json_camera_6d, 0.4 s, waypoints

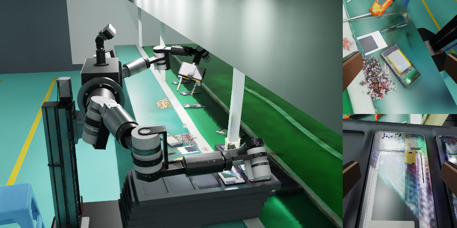R 216 191 1412, -13 35 93, 97 -14 19, 74. L 78 -128 2099, -33 88 -34, -94 -31 13, 74. Camera 878, 0 -94 -34
{"right": {"position": [0.216, 0.191, 1.412], "rotation": [-0.199, -0.928, 0.316, 0.971, -0.143, 0.191], "gripper": 0.074}, "left": {"position": [0.078, -0.128, 2.099], "rotation": [-0.010, -0.363, -0.932, -0.943, -0.308, 0.130], "gripper": 0.074}}

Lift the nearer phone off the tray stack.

{"right": {"position": [0.215, 0.196, 1.411], "rotation": [-0.195, -0.929, 0.314, 0.972, -0.140, 0.188], "gripper": 0.074}, "left": {"position": [0.078, -0.128, 2.099], "rotation": [-0.010, -0.364, -0.931, -0.943, -0.308, 0.130], "gripper": 0.074}}
